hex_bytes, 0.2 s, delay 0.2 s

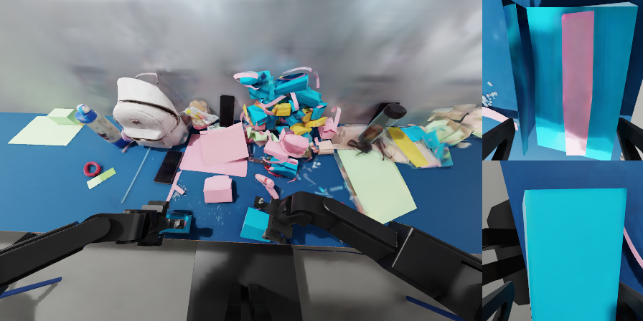R 94 560 68, -43 89 -15, 29 30 91, 83. L -268 568 81, 2 98 20, -3 20 -98, 83. Base. Camera 602, 0 87 50, 100 0 0

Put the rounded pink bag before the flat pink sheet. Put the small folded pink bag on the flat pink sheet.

80A7D17958347E17F126180B8267C97E67EE7F5258800800800
